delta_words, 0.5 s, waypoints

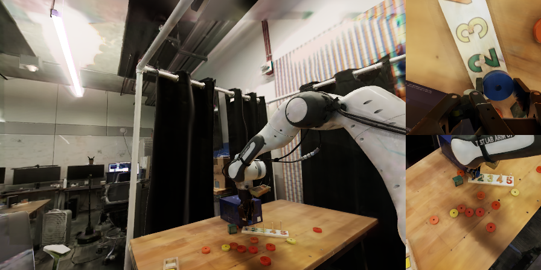R 212 327 889, 2 100 3, -70 4 -72, 36. Camera 379, 1 -14 99, 100 5 0

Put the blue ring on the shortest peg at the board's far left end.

R left 5 down 5 away 8 tipnear 2 tipleft 1 close 35
